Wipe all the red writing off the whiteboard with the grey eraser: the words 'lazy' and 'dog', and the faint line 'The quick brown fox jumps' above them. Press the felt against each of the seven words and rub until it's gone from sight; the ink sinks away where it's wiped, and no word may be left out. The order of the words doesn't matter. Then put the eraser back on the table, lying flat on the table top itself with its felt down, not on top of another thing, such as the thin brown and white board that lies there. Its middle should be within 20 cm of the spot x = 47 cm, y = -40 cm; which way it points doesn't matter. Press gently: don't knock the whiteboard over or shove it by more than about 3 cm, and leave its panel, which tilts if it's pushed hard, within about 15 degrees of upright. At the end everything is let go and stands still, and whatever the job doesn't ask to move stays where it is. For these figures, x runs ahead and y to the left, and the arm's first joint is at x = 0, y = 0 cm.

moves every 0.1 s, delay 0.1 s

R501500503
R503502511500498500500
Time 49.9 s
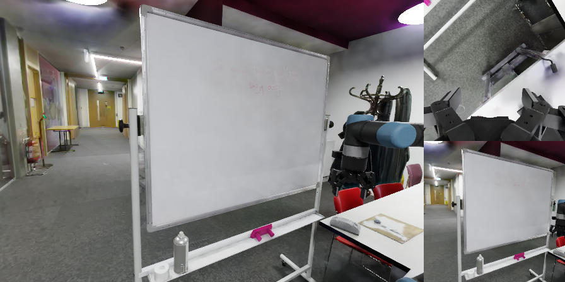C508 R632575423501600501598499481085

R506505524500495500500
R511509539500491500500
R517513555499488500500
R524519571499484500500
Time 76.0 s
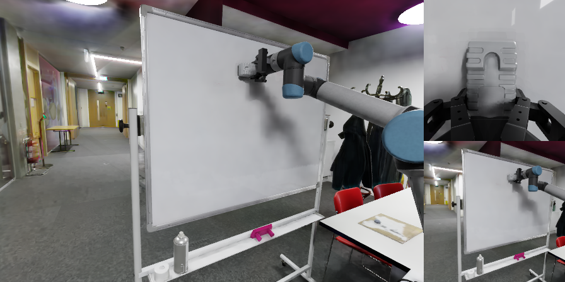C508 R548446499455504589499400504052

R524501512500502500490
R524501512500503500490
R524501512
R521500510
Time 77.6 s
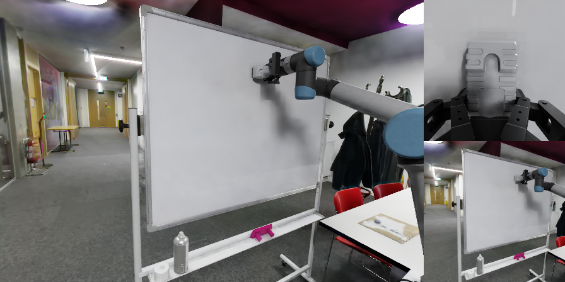C508 R568446510461504592499400504052

R524499512500502500490
R524499512
R524499512500503500490
R521499510
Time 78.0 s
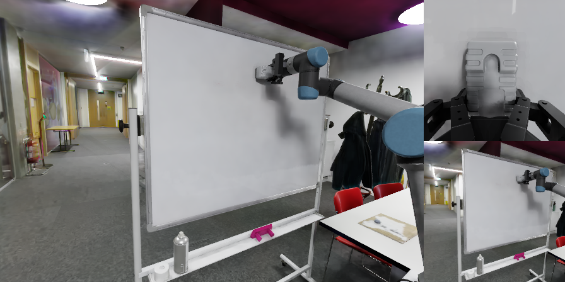C508 R573446513462504592499400504052

R521499510
R521499510
R522499511500502500490
R523499512
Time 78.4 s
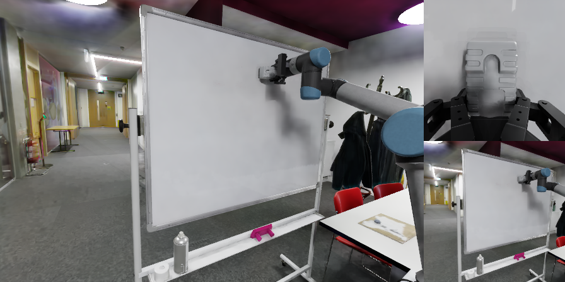C508 R578445516464504593499400504052

R524499512
R524499512500502499490
R524499512
R521499510
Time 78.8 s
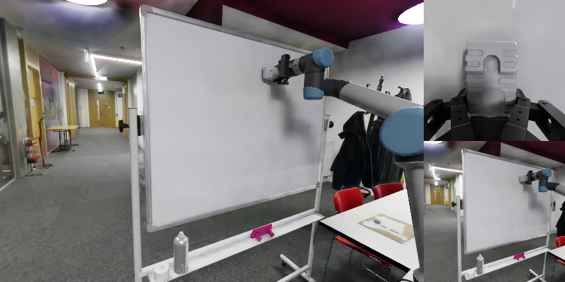C508 R582445519465504594499400504052

R521498510500502500490
R521497510
R523497510501502500490
R523497511
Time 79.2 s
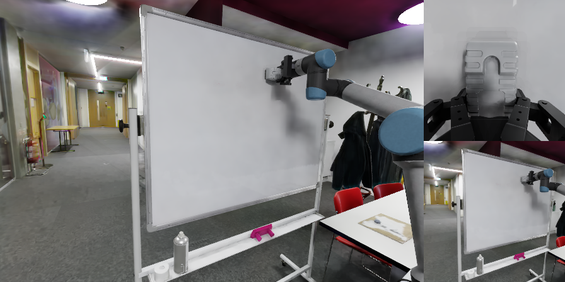C508 R588445521466504594499400504052

R524497511501502500490
R524497511500502500490
R524497512500503500490
R521497510
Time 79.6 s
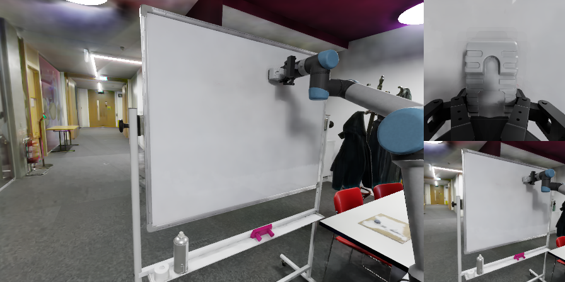C508 R593445524468504595499400504052

R520498511
R520498511
R521499512500502500490
R522499513
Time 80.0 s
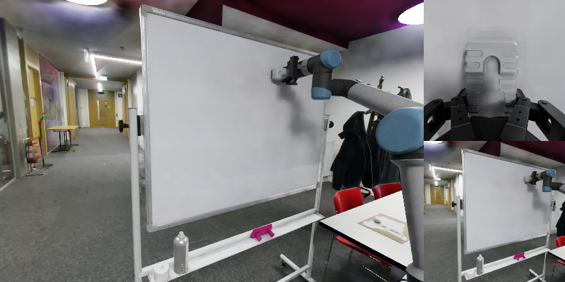C508 R598444526469504595499400504052

R523499513
R524499513500502499490
R524499513
R521499512
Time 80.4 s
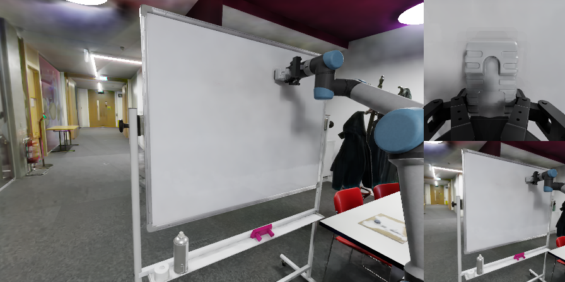C508 R602444529470504595499400504052

R521499512500502500490
R521499512
R522499512500502500490
R522500513
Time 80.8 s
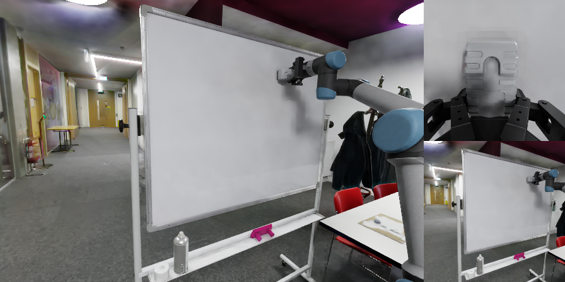C508 R607444532472504596499400504052

R523500513500502500490
R523500513
R524500514500502500490
R520500512
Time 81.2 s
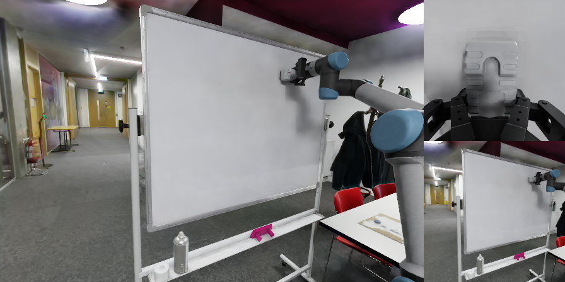C508 R612444534473504596499400504052

R521500512500502499490
R521500512
R522500512500502499490
R523500513500502500490
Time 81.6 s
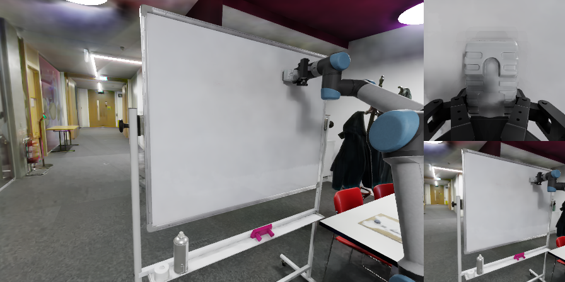C508 R616443537474504597499400504052

R523500513500503500490
R523499513
R524499513
R520500512
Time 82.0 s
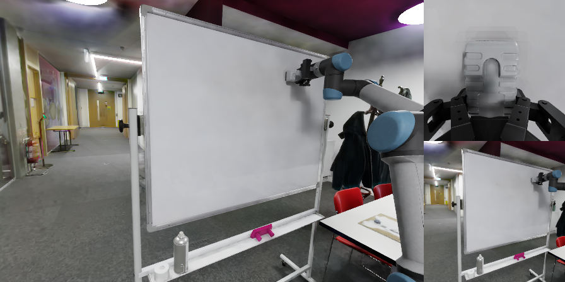C508 R622443540476504597499400504052

R521500512500502500490
R521500512
R522500513
R523500513500502500490
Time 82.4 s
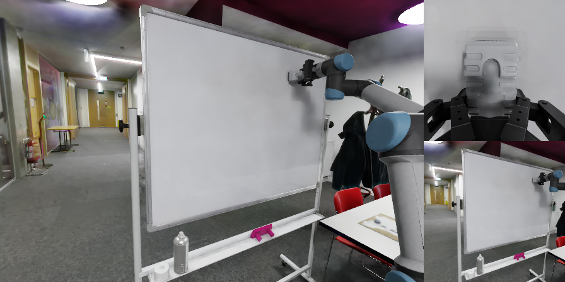C508 R626443542477504597499400504052

R523500513
R524500513500502500490
R524500513
R521500512500502499490
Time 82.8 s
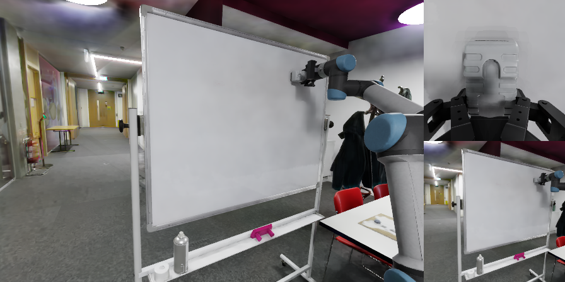C508 R631443545479504598499400504052

R521500512
R521500512500502499490
R522500512
R523500513500502500490
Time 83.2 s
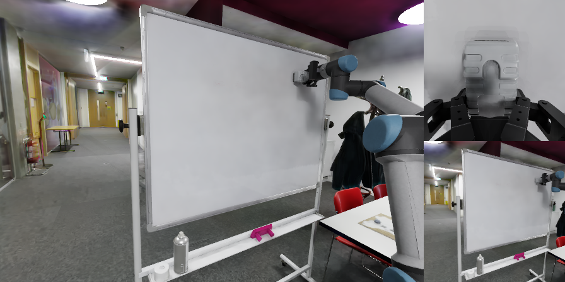C508 R636443548480504598499400504052

R523500513
R524500513500502500490
R524500513
R521500511
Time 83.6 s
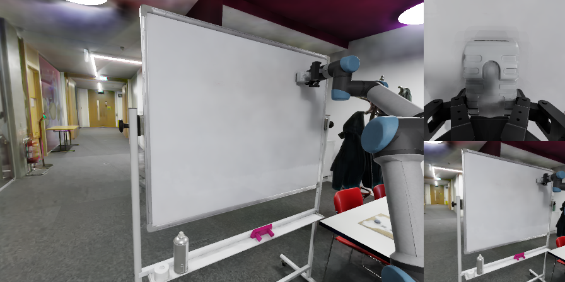C508 R641443551481504598499400504052

R521500506
R521500501
R520500498
R519500492
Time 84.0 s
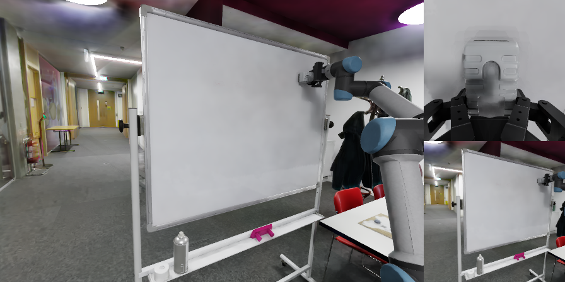C508 R646443552482504598499400504052

R518500487
R516500483
R515500480
R515500478
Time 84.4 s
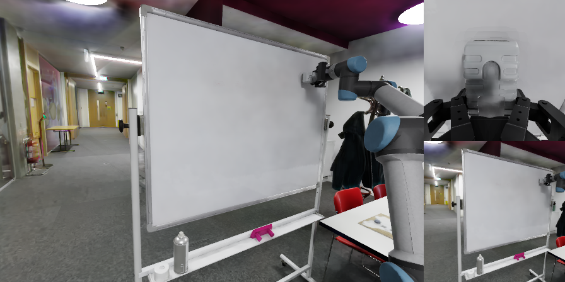C508 R649443550482504598499400504052

R515500477
R512500482
R511500482
R511500481
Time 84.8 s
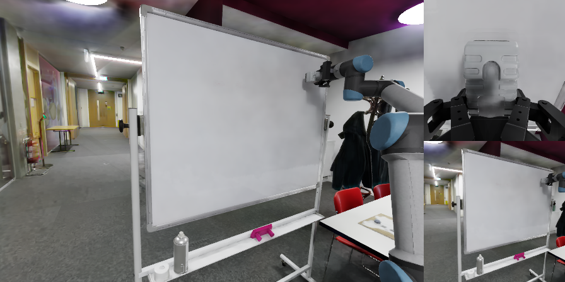C508 R652443545482504598499400504052

R512500480
R513500479
R513500479
R513500480
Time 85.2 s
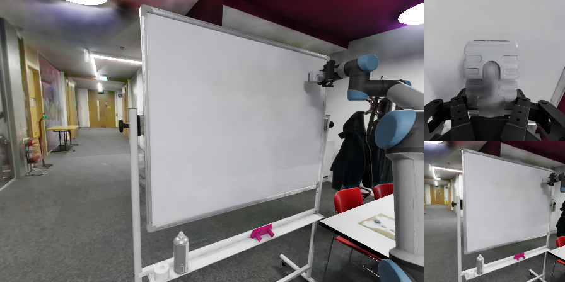C508 R655443540482504598499400504052

R511500482
R510500483
R509500484
R509500485
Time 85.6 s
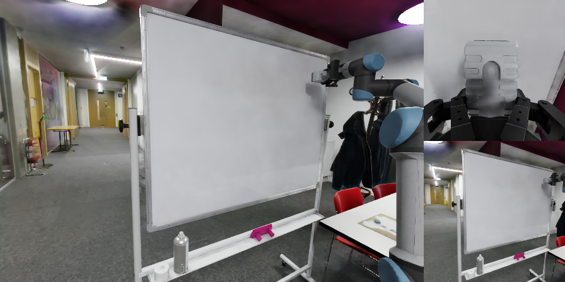C508 R657444537482504598499400504052

R508500487
R508500488
R507500489
R506500490
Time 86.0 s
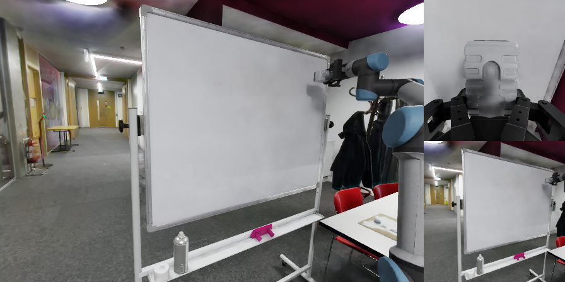C508 R659444534482504598499400504052

R506500491
R505500491
R505500492
R505500493
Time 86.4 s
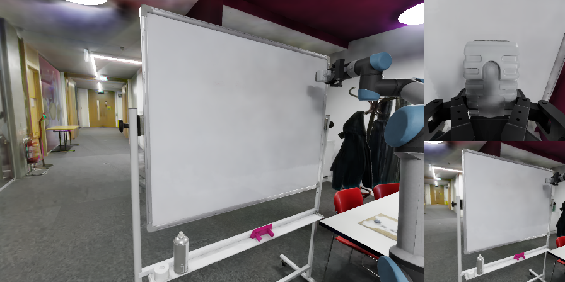C508 R660444532482504598499400504052

R504500493
R504500494
R504499494
R503499494
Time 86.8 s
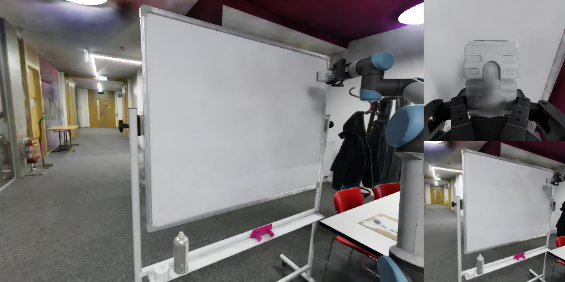C508 R661444531482504598499400504052

R503499495
R503500495
R503500495
R503500495
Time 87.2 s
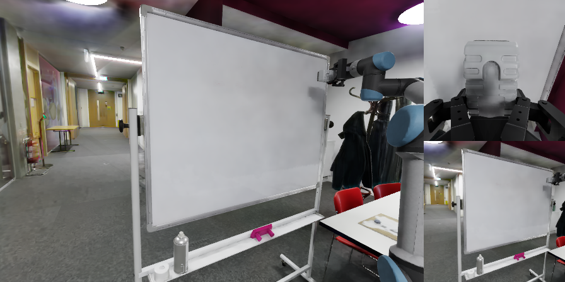C508 R661444530482504598499400504052

R504500495
R504500494
R504500494
R503500495
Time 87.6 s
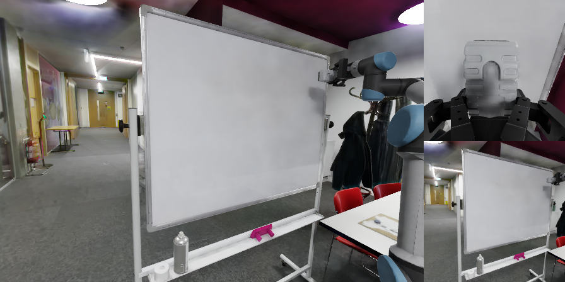C508 R662444529482504598499400504052

R502499496
R502499497
R501499498
hold
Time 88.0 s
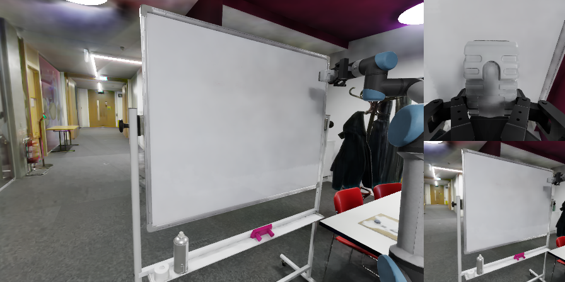C508 R662444529482504598499400504052

hold
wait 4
R508517510496503503490
R529563535485508510490
R560635564469517520490
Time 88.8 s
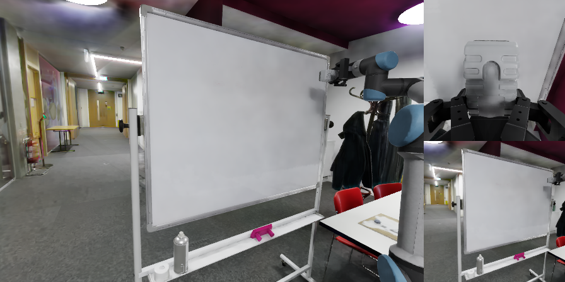C508 R665448531484508598501400508052

R556628560471516519490
R545606548477513515490
R563663553465520520490
R550633539472516516490
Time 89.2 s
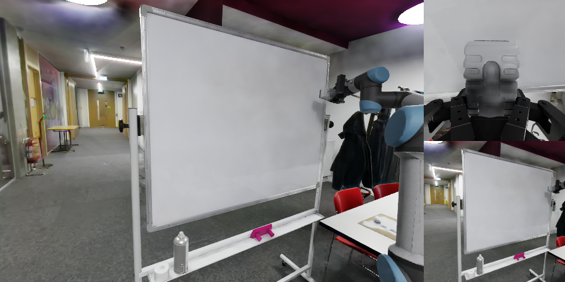C508 R678479545494529595519406530052

R541609530477513513490
R560682527462523519490
R548650519469519515490
R539625513474516512490
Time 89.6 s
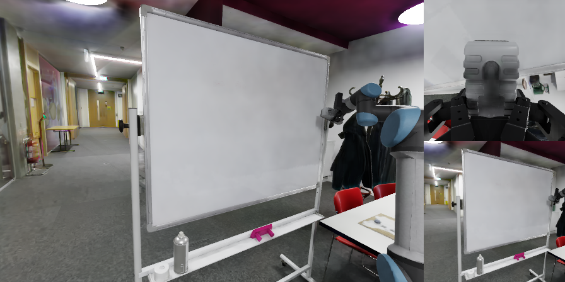C508 R690514552502552585536420548052

R554696496459526517490
R543660492467521513490
R535631491473517510490
R544693462458526512490
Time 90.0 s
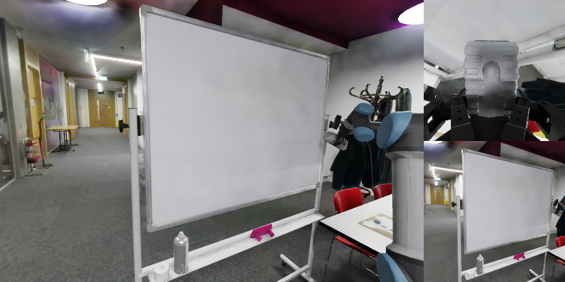C508 R700547552508571570552437558052

R534654466466521509490
R526625469472517507490
R530673435459525508490
R523637444467520506490
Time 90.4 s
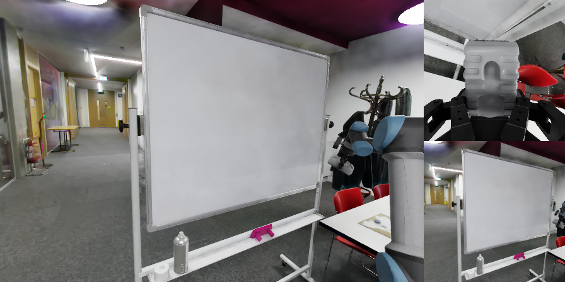C508 R707581544512588547565458563052

R517610453473516505490
R518642420462521504490
R513610435470516502490
R510587446476513502490
